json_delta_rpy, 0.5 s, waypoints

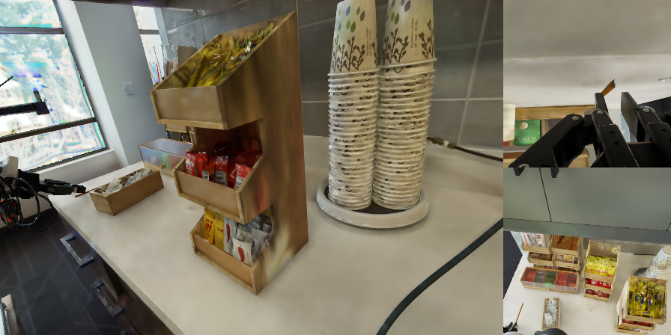R 339 440 22, 85 2 -52, -2 100 0, 22. Camera 197 -513 324, 66 65 -37, 66 -74 -13

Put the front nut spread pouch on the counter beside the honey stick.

{"arm": {"position": {"x": 32.6, "y": -9.8, "z": 39.6}, "rotation": {"roll": 5.4, "pitch": 8.0, "yaw": -5.5}, "grip": 0.48}}
